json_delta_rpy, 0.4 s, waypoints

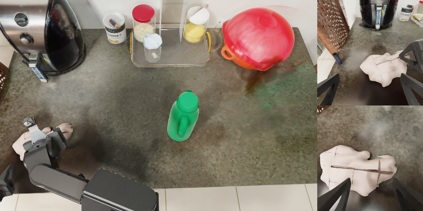R 550 111 87, 58 29 -76, 45 -89 0, 67. L 443 238 134, 93 1 -36, 1 -100 1, 99. Camera 304 -241 839, 44 -4 -90, -3 -100 3

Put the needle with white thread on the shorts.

{"right": {"position": {"x": -32.6, "y": -132.2, "z": 18.0}, "rotation": {"roll": 0.4, "pitch": -2.8, "yaw": -14.8}, "grip": 0.64}}
